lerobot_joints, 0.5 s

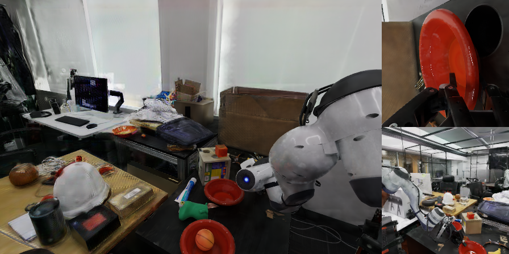R joints 48 94 -49 -99 -11 160 35, 576 -192 44, 14 -85 -50, -10 49 -87, 29. Camera 244 584 604, 71 -61 -35, -65 -76 1
{"j1.pos": 48.0, "j2.pos": 94.2, "j3.pos": -48.6, "j4.pos": -99.2, "j5.pos": -10.7, "j6.pos": 160.2, "j7.pos": 35.3, "grip.pos": 33}

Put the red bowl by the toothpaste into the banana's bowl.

{"j1.pos": 46.6, "j2.pos": 93.3, "j3.pos": -47.7, "j4.pos": -99.5, "j5.pos": -12.8, "j6.pos": 162.3, "j7.pos": 36.7, "grip.pos": 34}
